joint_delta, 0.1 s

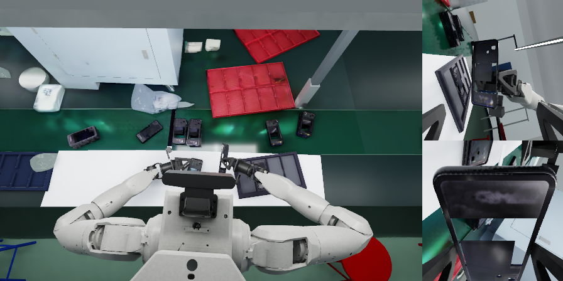R joints -15 -64 61 114 74 8 -6, 404 -100 144, 42 82 -39, -20 50 84, 73. L joints -2 51 -45 -100 100 18 43, 387 88 146, 34 -93 13, -25 4 97, 89. Camera 21 -26 1413, 36 1 -93, 6 -100 2

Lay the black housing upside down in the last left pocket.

R487465504536513527585490 L498502501498500499498501
